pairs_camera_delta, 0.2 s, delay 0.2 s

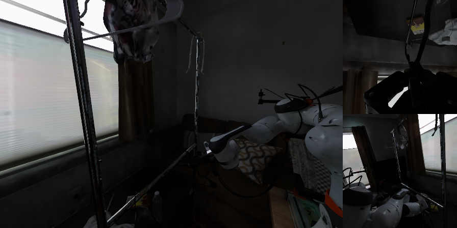R 109 351 778, -79 50 35, -31 17 -93, 8. Camera 806, -1 -98 -18

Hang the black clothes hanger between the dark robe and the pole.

position x=+0 y=+0 z=+0 rotation rx=-0.2 ry=+0.2 rz=+0.0 grip=+51
